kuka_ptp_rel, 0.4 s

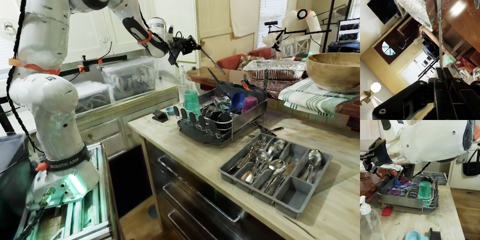R joints 34 24 3 -98 -107 140 74, 712 407 361, 96 -4 -26, -16 68 -71, 2. Camera 172 -647 495, 30 84 -44, 92 -38 -10

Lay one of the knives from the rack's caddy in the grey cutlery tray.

PTP_REL {A1 -1.83, A2 -3.45, A3 -1.65, A4 -4.03, A5 3.27, A6 3.47, A7 -1.84}
GRIP(0.0)
